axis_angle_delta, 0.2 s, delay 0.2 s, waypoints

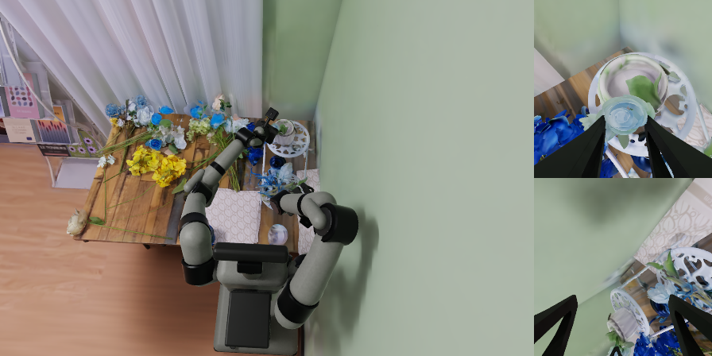R 313 -172 321, 56 -53 -64, -33 56 -76, 89. L 647 -37 296, 65 -44 -62, -57 -82 0, 37. Camera -160 -37 1362, 46 1 -89, 6 -100 2

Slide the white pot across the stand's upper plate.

right position: 0.0 0.1 0.1; rotation: 0.75 -0.49 0.45 0.3; gripper: 9.0
left position: -0.2 0.0 0.4; rotation: -0.02 0.01 -1.00 10.0; gripper: 2.0
